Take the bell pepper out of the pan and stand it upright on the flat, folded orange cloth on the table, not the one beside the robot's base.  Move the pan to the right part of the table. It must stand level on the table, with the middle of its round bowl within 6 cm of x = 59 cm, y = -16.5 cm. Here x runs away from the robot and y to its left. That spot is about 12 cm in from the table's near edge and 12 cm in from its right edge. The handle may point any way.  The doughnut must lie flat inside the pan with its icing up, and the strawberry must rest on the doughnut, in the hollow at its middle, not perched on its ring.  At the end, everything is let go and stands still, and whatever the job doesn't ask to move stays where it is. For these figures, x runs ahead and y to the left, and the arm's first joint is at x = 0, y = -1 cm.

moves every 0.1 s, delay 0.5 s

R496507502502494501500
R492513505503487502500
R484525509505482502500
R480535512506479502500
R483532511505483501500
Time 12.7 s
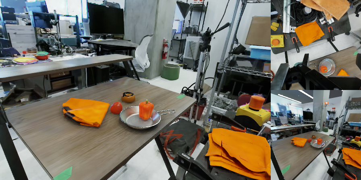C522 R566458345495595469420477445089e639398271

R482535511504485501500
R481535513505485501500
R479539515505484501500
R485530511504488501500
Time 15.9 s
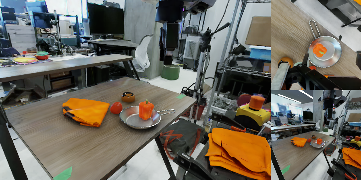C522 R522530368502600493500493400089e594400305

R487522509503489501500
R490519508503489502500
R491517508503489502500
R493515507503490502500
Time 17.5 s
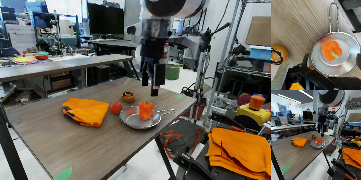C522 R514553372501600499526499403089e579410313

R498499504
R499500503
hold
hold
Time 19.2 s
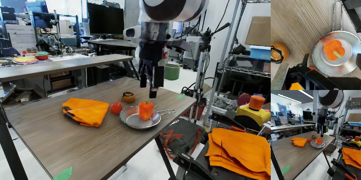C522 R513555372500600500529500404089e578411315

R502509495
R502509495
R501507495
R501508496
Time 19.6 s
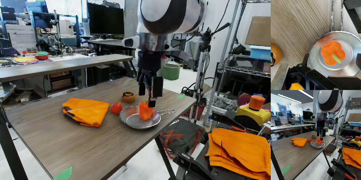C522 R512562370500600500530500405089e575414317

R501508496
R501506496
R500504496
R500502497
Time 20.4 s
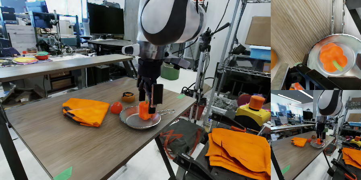C522 R513567369500600500530500405089e572417318

R500500497
R500500497
R500500497
R500500498
hold
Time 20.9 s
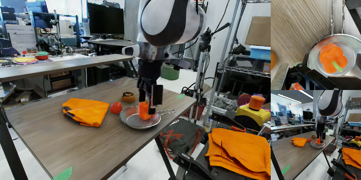C522 R513567369500600500529500404089e572417318

R502500500
R503500501
R503499501
R502499501
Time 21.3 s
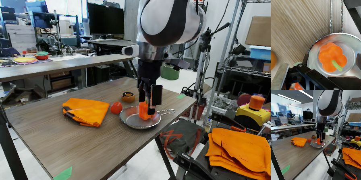C522 R512567369500600500528500404089e572417318

R501499501
hold
hold
hold
R500499500500500500460
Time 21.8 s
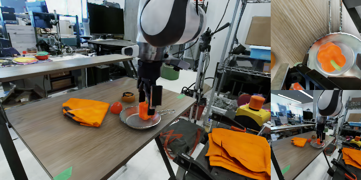C522 R513567369500600500528500404089e572417318

R500499500500500500460
R501499500500500500460
R500499500500500500460
R500499500500500500460
R500499500500500500460
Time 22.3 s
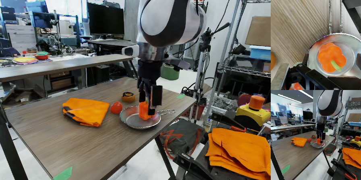C522 R513567369500600500528500404087e572417317

R500500500500500500460
R501500499500500500460
R501491499500500500460
R501481499500500500460
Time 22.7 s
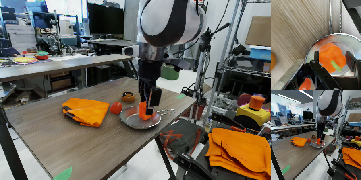C522 R513567369500600500528500404051e572417317

R491466501
R483454501
R471458502
R461467505499499499490
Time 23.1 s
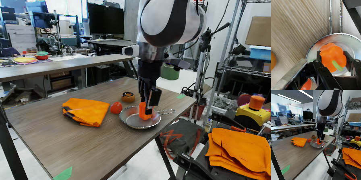C522 R513567369500600500528500404046e573416317

R456479508
R467491508
R465500509
R460507510499500497490
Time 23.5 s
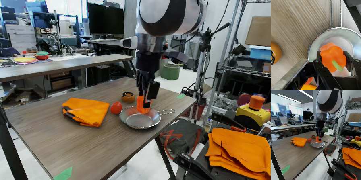C522 R509559369499600501528501404046e574414315

R453509512499499497490
R461509510
R458509511
R456509512
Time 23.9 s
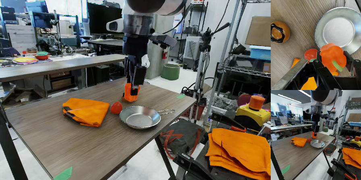C522 R498550370497600501529501404046e573414313

R450509513500500497490
R461508511
R460513512500499497490
R462516512
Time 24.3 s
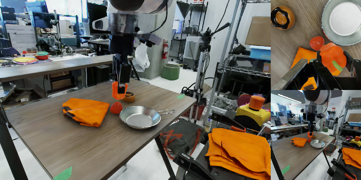C522 R487551371498600500530501405046e568419315

R462516513
R469515512
R475517511
R480519509
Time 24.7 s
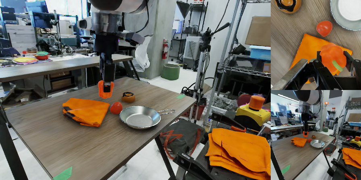C522 R476551372498600500531501405046e562425316

R483519509
R485518508
R488516507
R491512506
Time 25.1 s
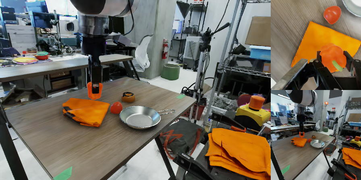C522 R468553374498600500532501405046e558432318

R494512506
R496512506
R497514505
R498514505
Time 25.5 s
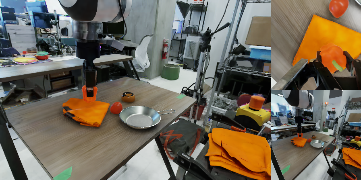C522 R463557375498600500532501405046e555437319

R498512505
R498509505
R498507505
R499506504
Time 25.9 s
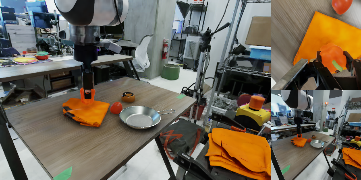C522 R462559375498600500532501405046e553440320

R499505504
R499505503
R499504503
R500502503
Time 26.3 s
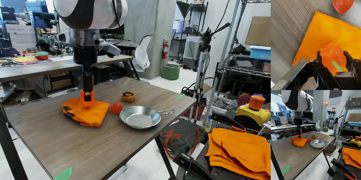C522 R461561375499600500532501405046e553442320

R501501502
hold
hold
R500499498
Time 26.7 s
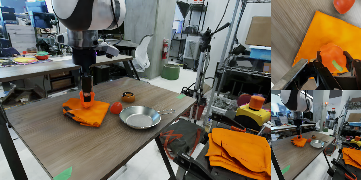C522 R461562376501600501532500405046e552443321

R500499498
hold
hold
hold
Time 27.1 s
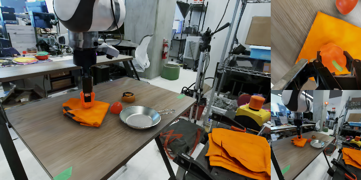C522 R461563377500600500531500405046e552444322

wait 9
R501500500500499500537
R501501500500499500537
R501501500500499500537
R501501500500499500528
R503493500500499500519
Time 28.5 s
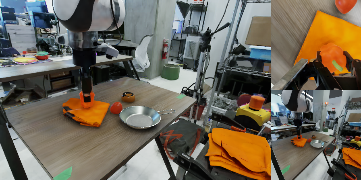C522 R461563376500600500531500405046e552444322

R505485499500499500510
R520476498
R534471497
R549477496
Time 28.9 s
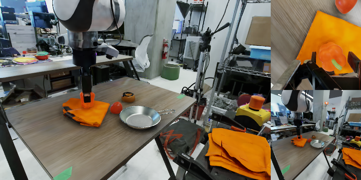C522 R461563376500600500531500405073e552444322

R556484495
R560492494
R547497494
R547500494500498502500
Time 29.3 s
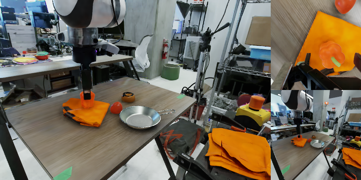C522 R462558376501600500531500405082e554440321

R546500494501497503500
R550501495501497503500
R542499496501497502500
R544498496501498502500
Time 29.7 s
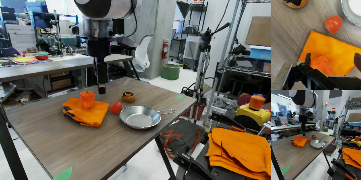C522 R475555376502600500531499405082e560431320

R545498497501498503500
R549499497501498503500
R541498498501498503500
R542498498501498503494
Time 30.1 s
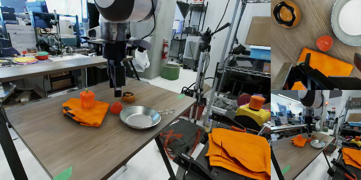C522 R489556375502600499532498405082e566423319

R542499497501497503494
R546500497501497503500
R538499498501498503500
R538503499501498503500
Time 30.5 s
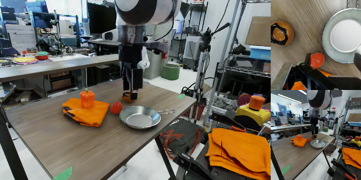C522 R502557374503600499533498406082e571418318

R537507499502498503500
R536510500502498503500
R529508500502499503500
R521510502501499503500
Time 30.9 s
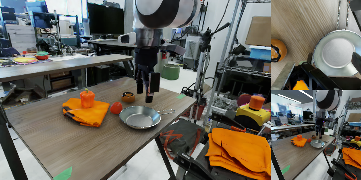C522 R514559373503600498535498406076e576414318

R514510503501499503500
R510511504502499503500
R507512504502499503500
R504512505501499503500
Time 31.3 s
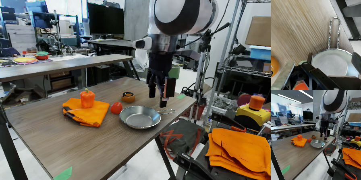C522 R524562372503600499535498407076e579412318

R502510506501500503500
R500511507501500503500
R498511507501500503500
R498513506501500503500
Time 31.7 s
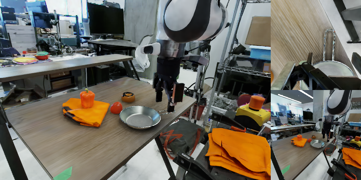C522 R529565371502600499536498407076e580412319

R497514506501500503500
R497512506501500503500
R496509507501500503500
R495506507501500503500
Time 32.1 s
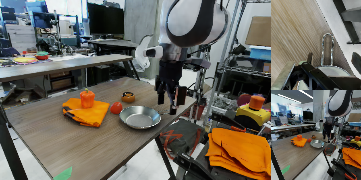C522 R530567371503600499536498407076e579413320

R495504507501500503500
R495503507501500503500
R495503507501500503500
R496503506
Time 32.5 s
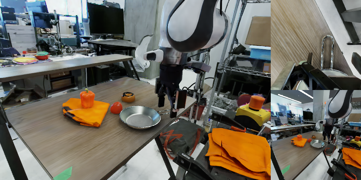C522 R531570370503600499536498407076e578414320

R496503504
R496503502
R496501501
R497500501
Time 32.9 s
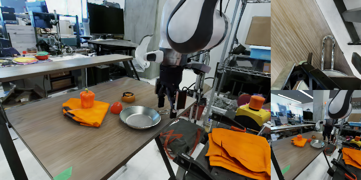C522 R531570371502600500536499407076e578414321

hold
hold
hold
hold
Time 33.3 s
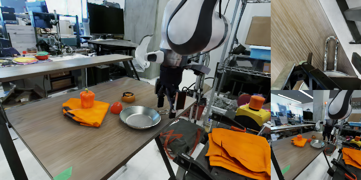C522 R530571372500600500536500407076e578415322

hold
R501500499500500500460
R501500499500500500460
R501500499500500500460
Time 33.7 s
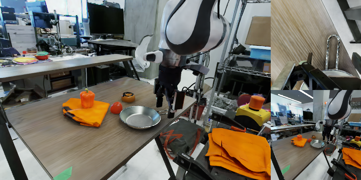C522 R529571372500600500536500407076e578415322

R501501499500500500460
R501501499500500500460
R501501499500500500460
R501500500500500500468
R501500500500500500477
